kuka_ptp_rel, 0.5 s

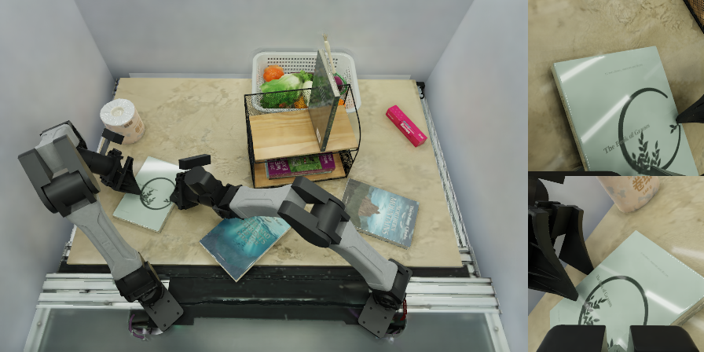R joints 7 140 96 18 1 40, 262 285 31, 41 80 -43, 57 -60 -57, 0. L joints 79 122 85 -72 38 71, 293 411 33, 12 -66 -74, -55 -67 50, 68. Camera -158 14 939, 49 0 -87, 1 -100 1

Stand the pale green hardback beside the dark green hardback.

R: PTP_REL {A1 -0.03, A2 -0.42, A3 -0.65, A4 0.26, A5 -0.03, A6 0.00}
L: PTP_REL {A1 -2.23, A2 -6.26, A3 -2.76, A4 -0.04, A5 1.30, A6 -4.70}
L: GRIP(68.3)
